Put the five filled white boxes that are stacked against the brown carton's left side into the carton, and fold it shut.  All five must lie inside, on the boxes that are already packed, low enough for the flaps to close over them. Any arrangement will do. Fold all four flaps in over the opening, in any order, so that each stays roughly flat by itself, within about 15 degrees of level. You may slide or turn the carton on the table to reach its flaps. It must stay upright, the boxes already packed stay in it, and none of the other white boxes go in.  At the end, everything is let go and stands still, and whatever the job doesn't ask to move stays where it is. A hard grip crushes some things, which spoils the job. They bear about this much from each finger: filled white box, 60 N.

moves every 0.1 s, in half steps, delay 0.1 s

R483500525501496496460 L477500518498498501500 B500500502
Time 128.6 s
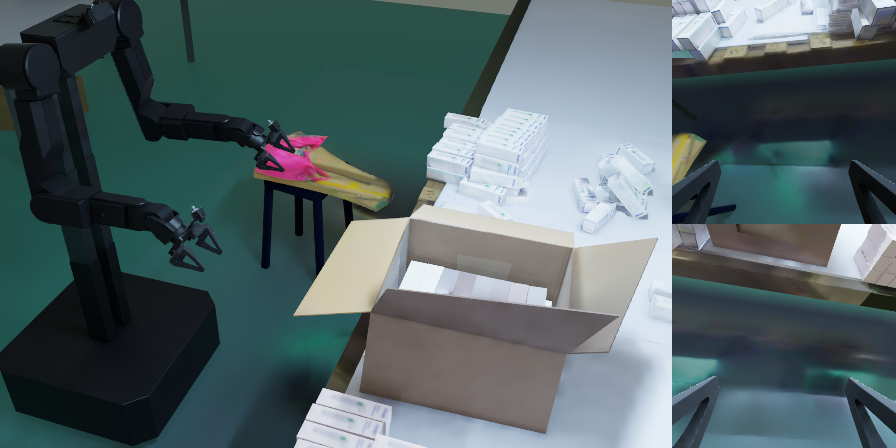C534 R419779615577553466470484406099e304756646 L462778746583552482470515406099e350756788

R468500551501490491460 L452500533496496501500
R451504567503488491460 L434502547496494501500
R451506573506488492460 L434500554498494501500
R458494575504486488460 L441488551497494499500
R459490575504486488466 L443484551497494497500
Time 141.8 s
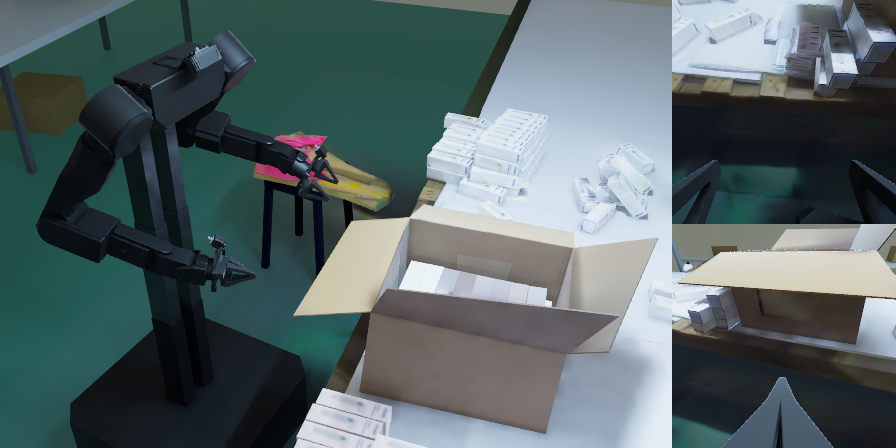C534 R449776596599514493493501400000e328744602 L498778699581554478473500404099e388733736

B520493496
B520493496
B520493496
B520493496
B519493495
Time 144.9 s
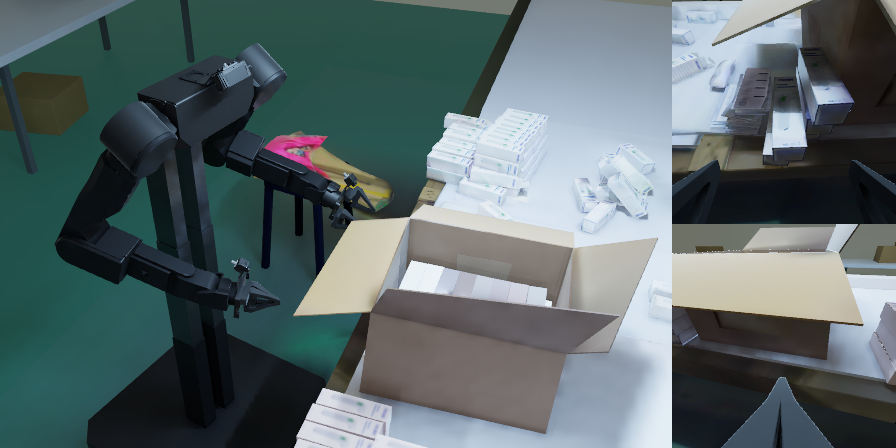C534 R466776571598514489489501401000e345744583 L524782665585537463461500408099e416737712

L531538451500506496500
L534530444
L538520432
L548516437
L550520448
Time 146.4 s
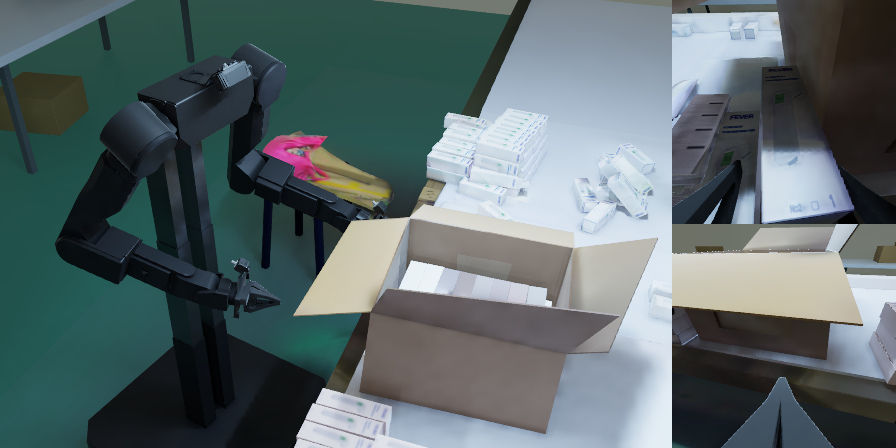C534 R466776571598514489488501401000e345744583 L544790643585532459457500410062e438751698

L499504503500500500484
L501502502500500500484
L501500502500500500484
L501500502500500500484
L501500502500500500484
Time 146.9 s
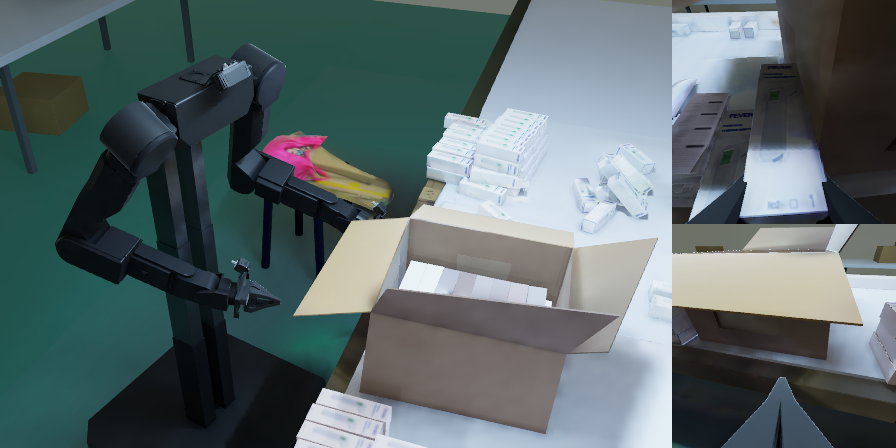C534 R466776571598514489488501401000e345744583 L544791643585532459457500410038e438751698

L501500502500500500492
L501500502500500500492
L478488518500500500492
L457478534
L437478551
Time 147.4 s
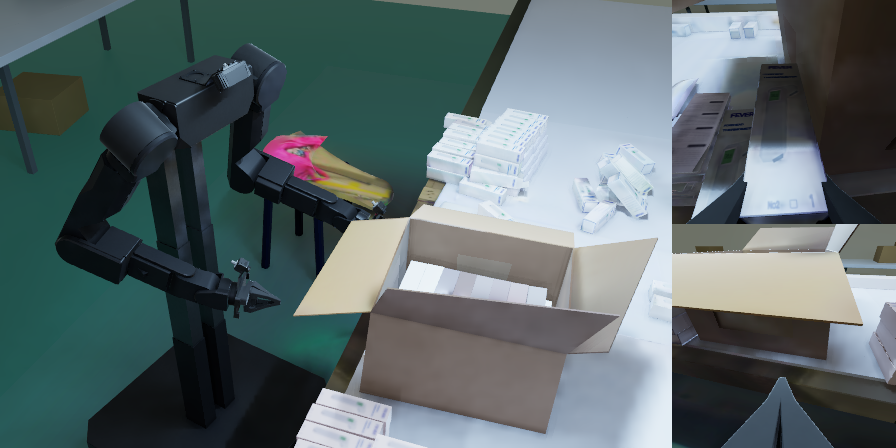C534 R466776571598514489488501401000e345744583 L542790645585533459456500410037e436750699

L439478557
L456478546
L456470544
L454460540498498497490
L455458537
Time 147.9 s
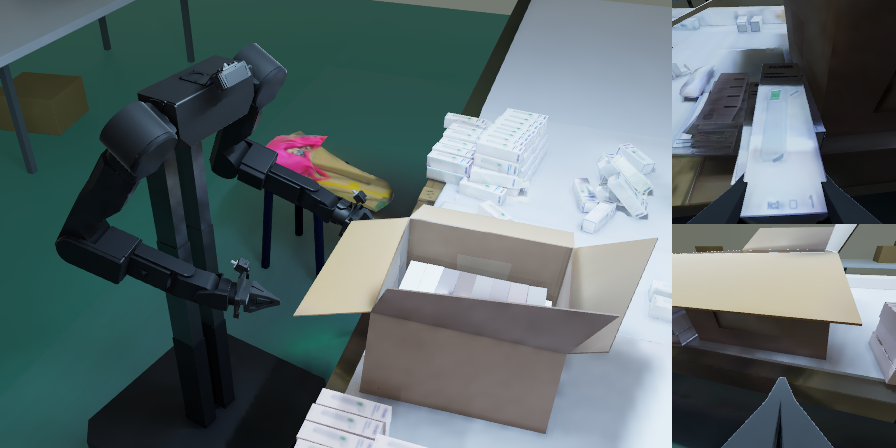C534 R465776571598514488488501401000e345744583 L528787658585534460457500410037e422741708

L451442535498494497490
L449422532497492495490
L463392520495494492490
L480380505495494492490
L502364492493496485490
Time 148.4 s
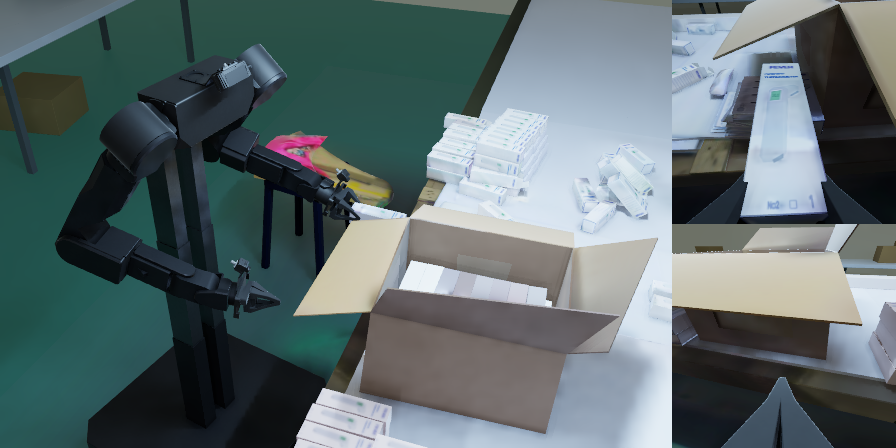C534 R465776571598514488488501401000e345744583 L519775666586535463460501408037e411733714

L507356484491496485490
L503364489493496488490
L502366492493498485490
L499408491495500489490
L496454493497500492490
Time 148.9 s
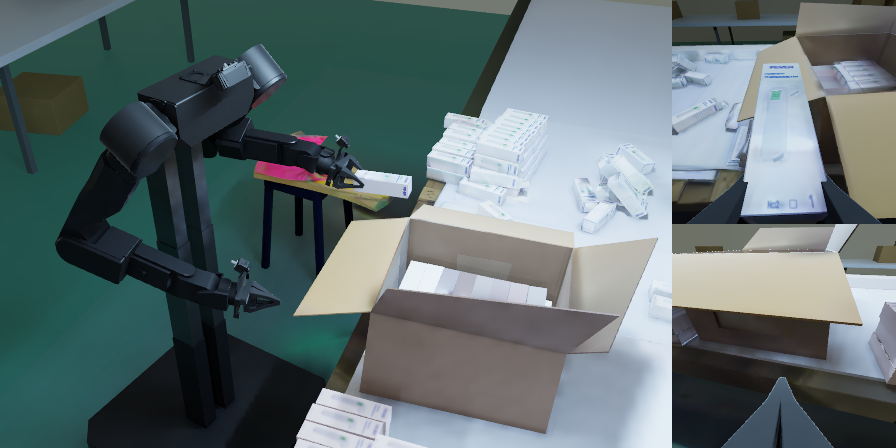C534 R465776571598514489488501401000e345744583 L521745664590525464463501407037e408730715

L493488497
L494492499
L494492499
L494492499
L494492499
L497494499
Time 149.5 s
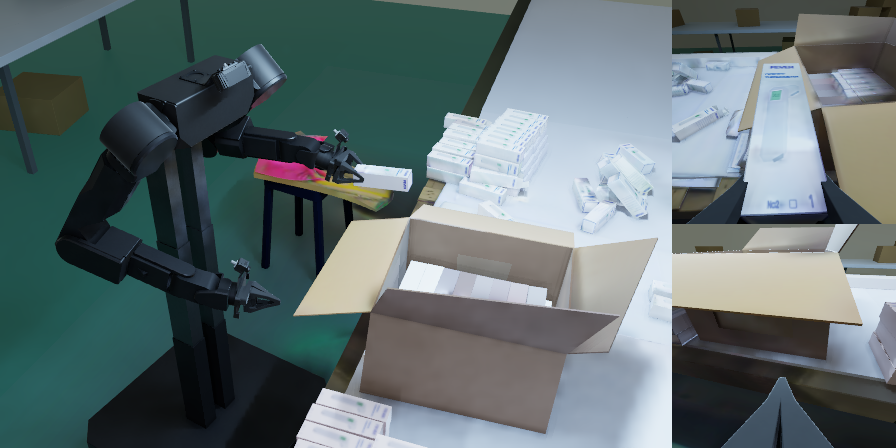C534 R465776571598514489488501401000e345744583 L521744664590525464463501407037e408729715

hold
hold
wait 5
L517500475
L533500451499500503490
L548494426497502499490
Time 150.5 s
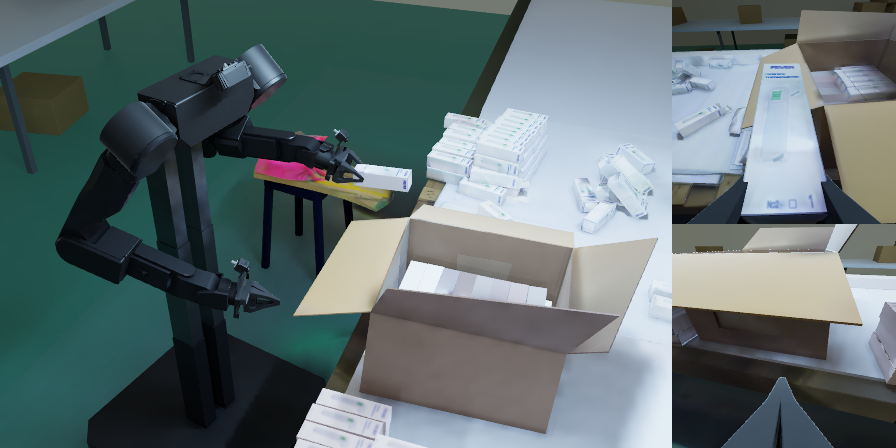C534 R466776571598514489488501401000e345744583 L522745663590528467465501406037e410732713

L554486420496504498490
L550492425
L547496428
L549502427498502501490
L550508429
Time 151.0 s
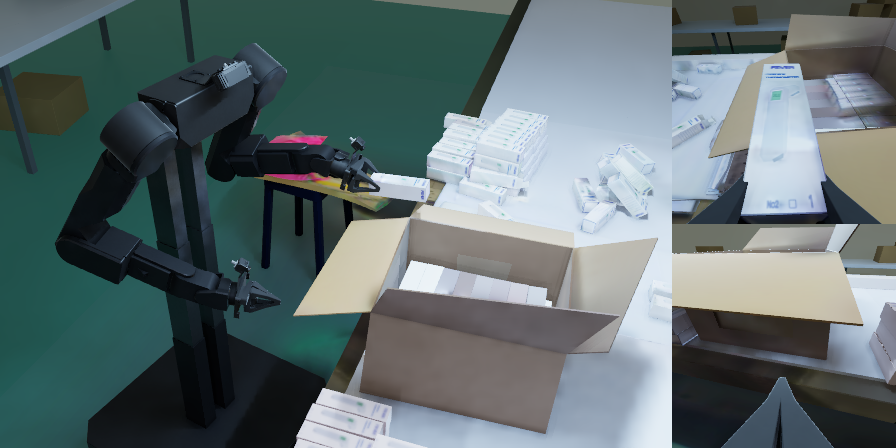C534 R466776571598514489488501401000e345744583 L533743646589528465463501407037e425746702

L552502428499502503490
L550502429
L551502426
L551504426499502503490
L551506426500504504490
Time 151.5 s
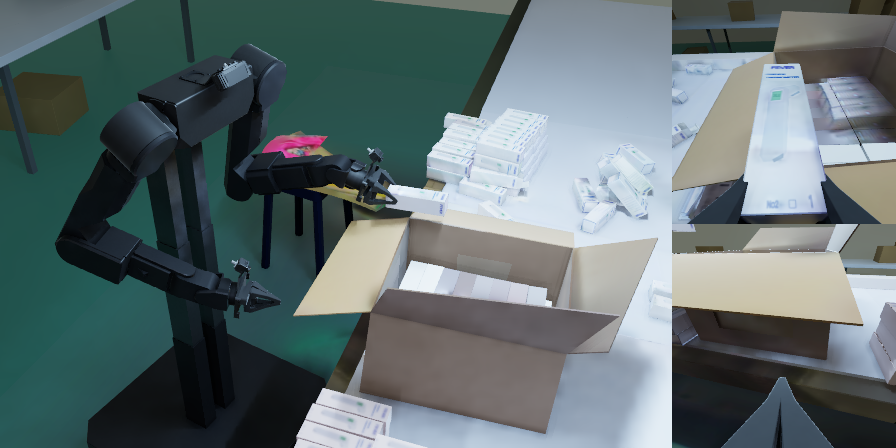C534 R466776571598514489488501401000e345744583 L542743633589529465463501407037e438754690

L554504427500504504490
L556504430
L559508433500502504490
L562512436503502508490
L565514441505500509490
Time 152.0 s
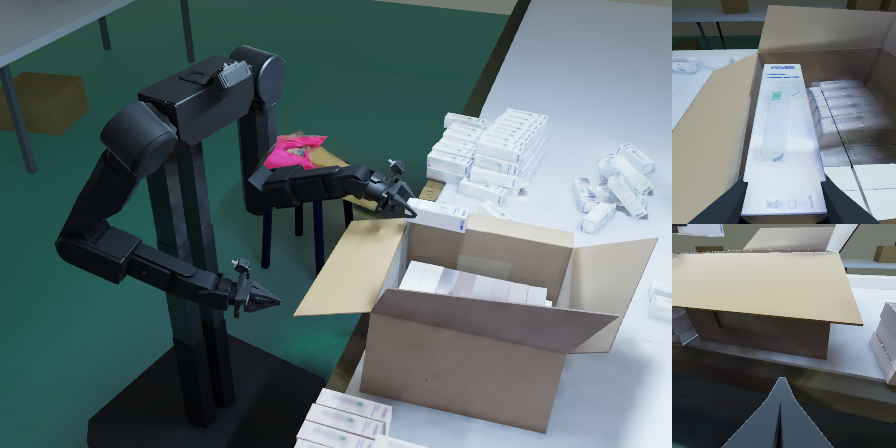C534 R466776571598514489488501401000e345744583 L555745617587534464462500407037e454758676

L567516445505502509490
L568520446504502510490
L572524453505502511490
L574526459507502512490
L577524464507502512490
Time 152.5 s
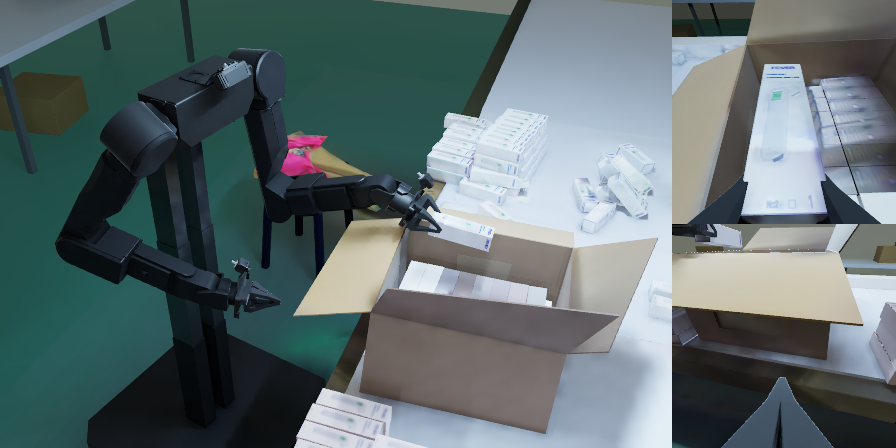C534 R466776571598514489488501401000e345744583 L570750608584542466463499407037e470757666

L577526469507502512490
L579528475508502514490
L582526480508500514490
L584524483508500514490
L581528483509500515490
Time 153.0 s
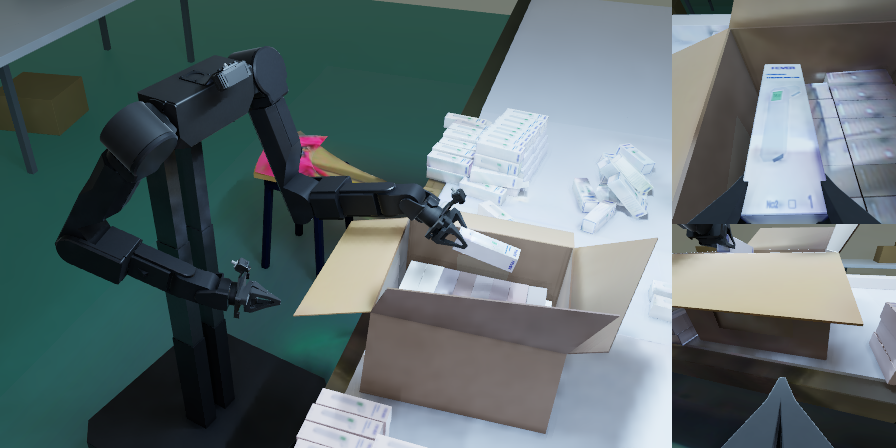C534 R466776571598514489488501401000e345744583 L585756600578553467462499408037e485752658

L579534487509500515490
L575538489511500517490
L564552493513500520490
L554560497514498522490
L547562499512500523490
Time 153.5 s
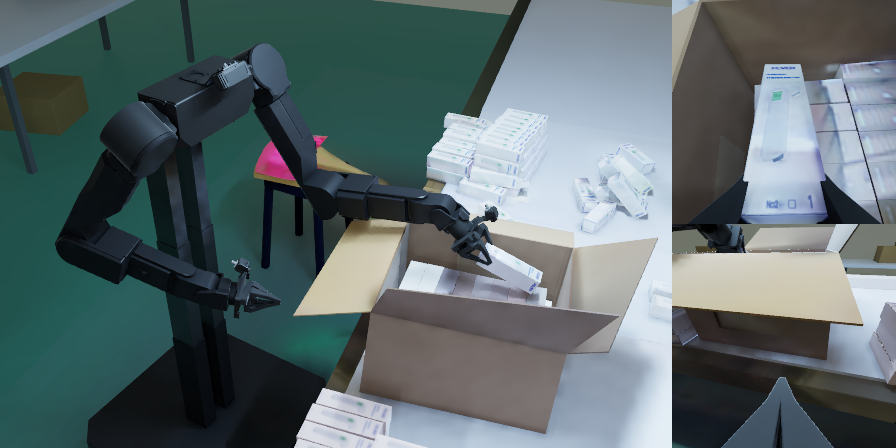C534 R466776571598514489488501401000e345744583 L598766596570565471462499407037e498744652

L530566503513500525490
L518568510514500527490
L499582517515500528490
L486596523515500528490
L481580523514500522490
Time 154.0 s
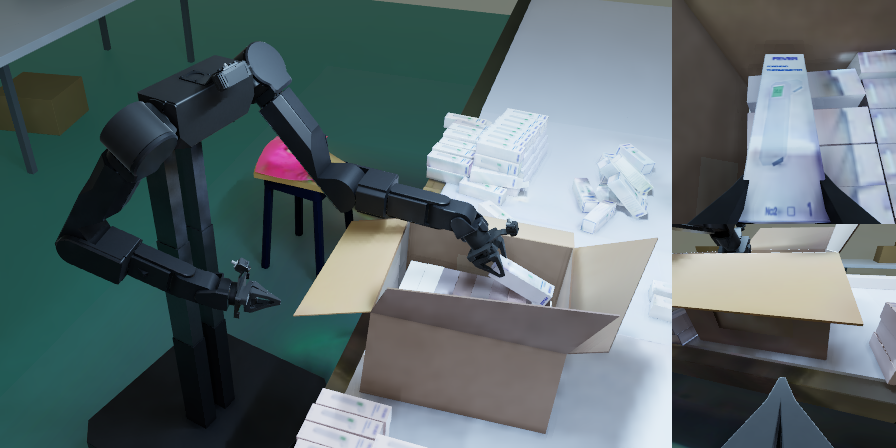C534 R466776571598514489488501401000e345744583 L605774593561575474462498407037e509736647

L480568524511500517490
L480556524511500514524
L481552523510500513524
L488538522507500507518
L498516515
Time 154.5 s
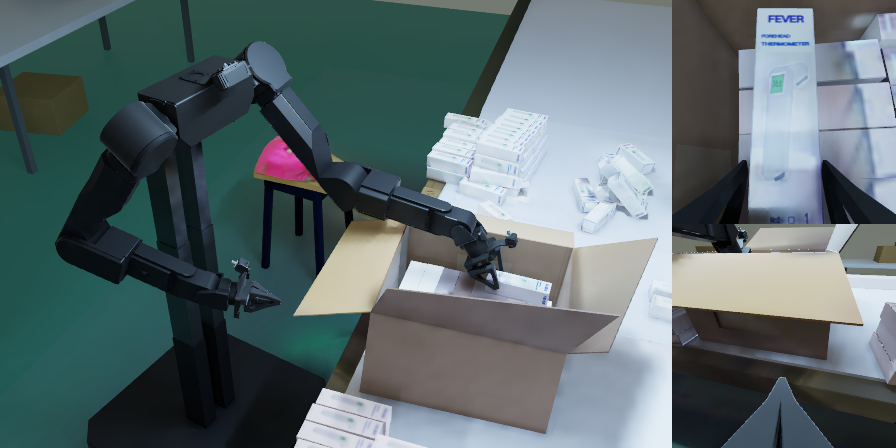C534 R466776571598514489488501401000e345744583 L602781595555580476462499408057e509735647

L506504513
L505502511
L503500505
L483462506498500497500
L464428510497500495500
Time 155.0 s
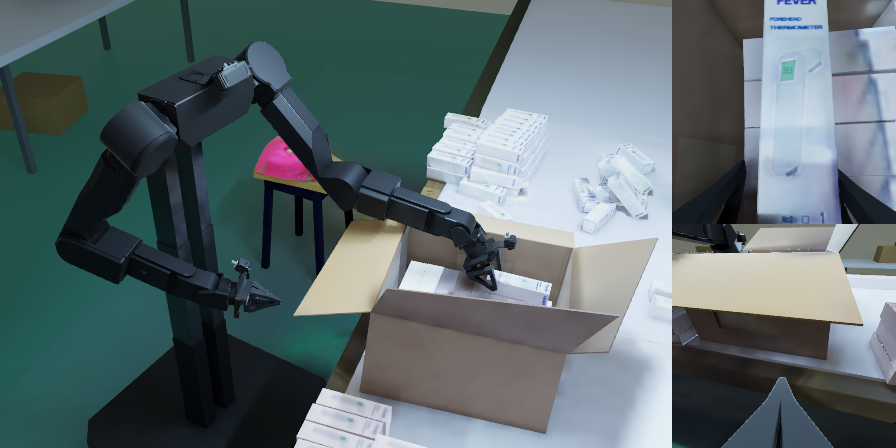C534 R466776571598514489488501401000e345744583 L601782597553582478462500407059e508736649

L455402511492500484500
L458394507490500480500
L454390505489500479500
L451392509489500479500
L447396509489502479500
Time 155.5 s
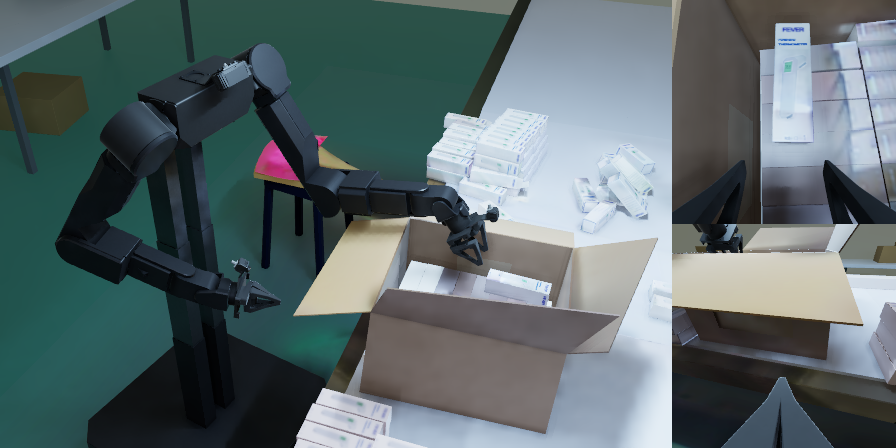C534 R466776571598514489488501401000e345744583 L590761602561576476462501408059e498745655

L445402510489502479500
L464434503491500485500
L482468497495500491500
L494492494
L494500494
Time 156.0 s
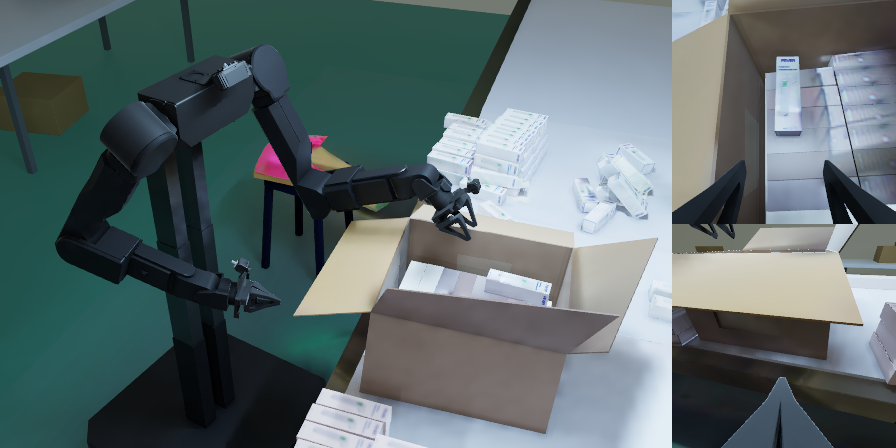C534 R466776571598514489488501401000e345744583 L584749604568568472461501408059e492748658

L494500494
L494500494
L494500494
L496500498
hold
hold
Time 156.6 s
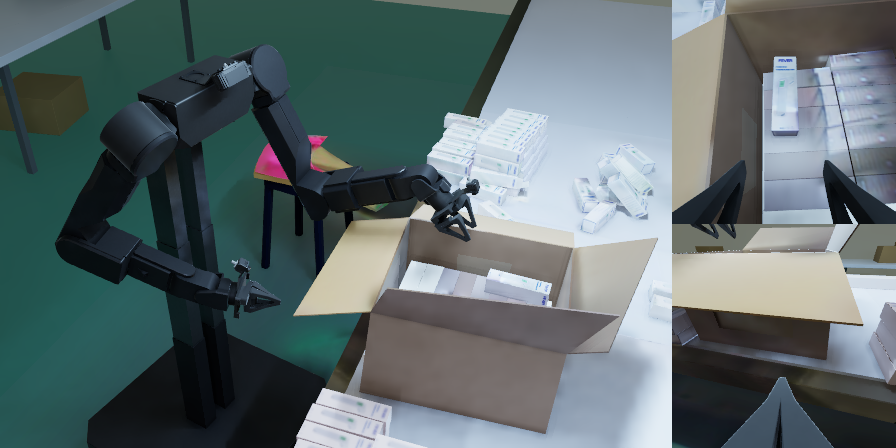C534 R466776571598514489488501401000e345744583 L583749603567568472461501408059e490749659

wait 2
L481502523499500498540
L464504548498502497540
L454508566498502497528
L457504571500502496508
L466490575500500493500
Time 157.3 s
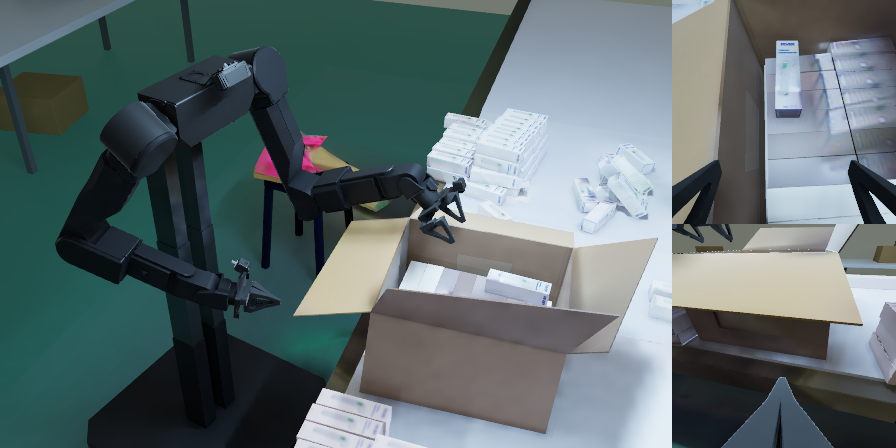C534 R466776571598514489488501401000e345744583 L575751610567568470460499408098e483753664

L466488570499500491500
L462494568497502492500
L459498570500502493500
L462496571500502493500
L462494568500502493500
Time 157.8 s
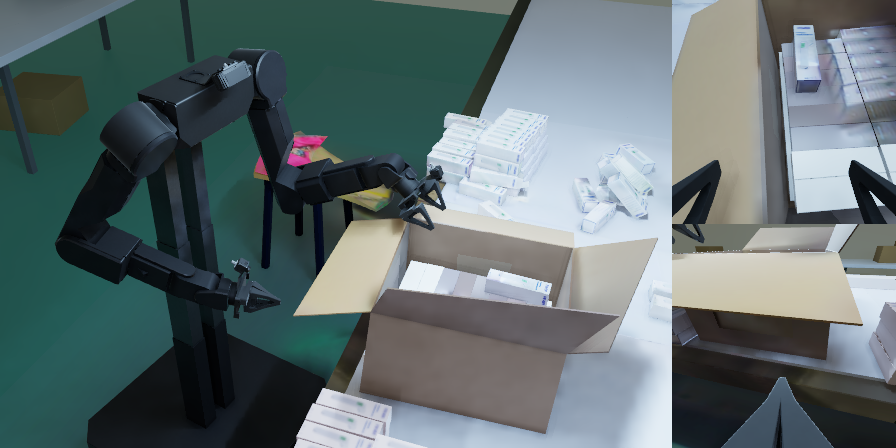C534 R466776571598514489488501401000e345744583 L564752625569565468459499409098e471755678

L463494570500502493500
L461494566500504493500
L461496569501502494500
L459496567501502494500
L461496566500502493500
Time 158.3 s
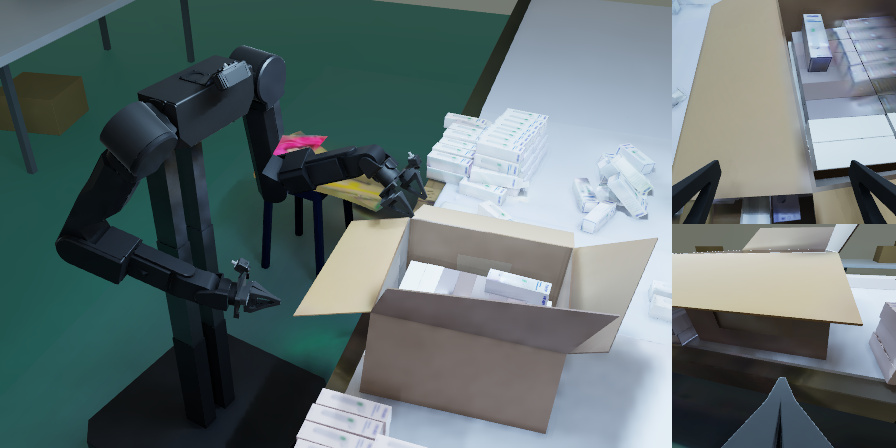C534 R466776571598514489488501401000e345744583 L553753642571561465457499410098e454753694

L460498565500504493500
L459502567501504494500
L461502566501502494500
L461516559501502494500
L460528549499504494500
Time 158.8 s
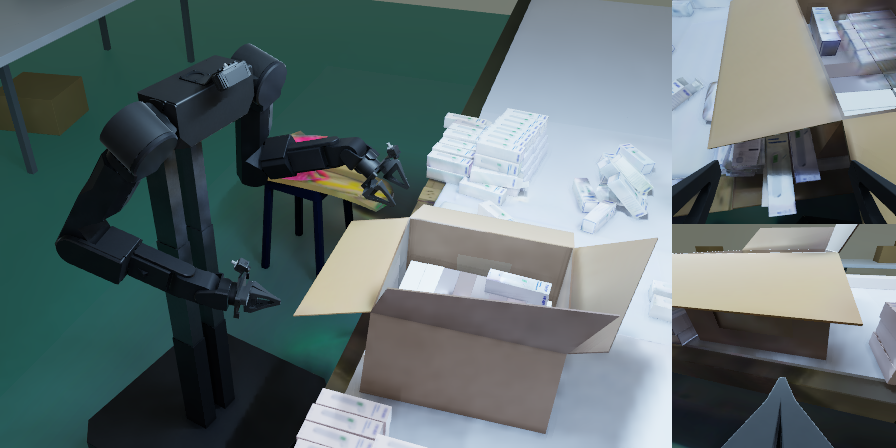C534 R466776571598514489488501401000e345744583 L543754655573557463455500411098e440747705

L459538547498504497500
L463556539498502497500
L470574528496502498500
L469588522497502502500
L471590518497502502500
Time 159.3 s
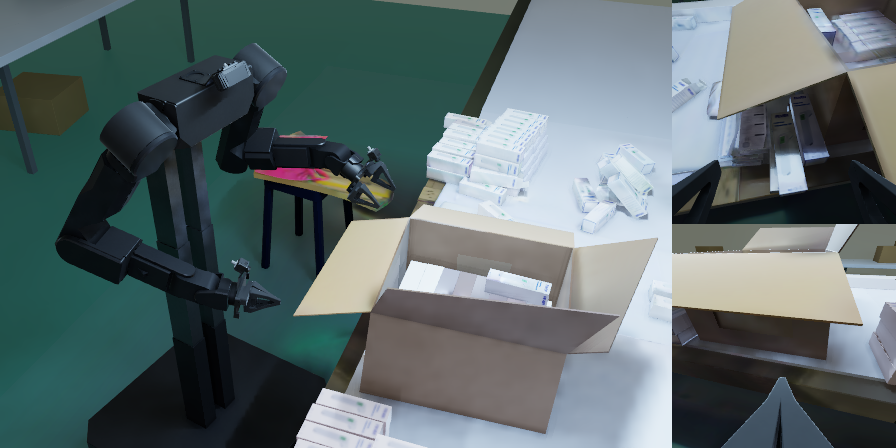C534 R466776571598514489488501401000e345744583 L534762663577549458451502413098e426741712

L471590513498502501500
L471592506497502502500
L469594500495502503500
L472594496
L474588492499502506500
